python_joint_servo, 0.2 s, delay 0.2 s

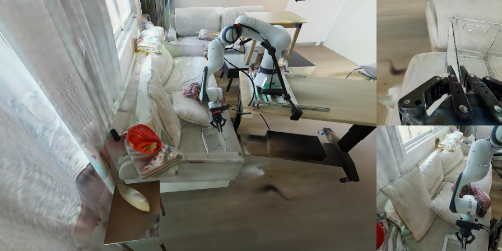R joints 3 75 21 -111 73 148 9, 288 332 130, -35 73 -59, 93 34 -12, 16. Camera 385 1268 1098, 12 -70 -71, -99 -17 0
arm.servo_j([0.045, 1.309, 0.359, -1.935, 1.281, 2.576, 0.162])
arm.gripper.move(0.016)

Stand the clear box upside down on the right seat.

arm.servo_j([0.046, 1.308, 0.375, -1.938, 1.289, 2.617, 0.157])
arm.gripper.move(0.000)
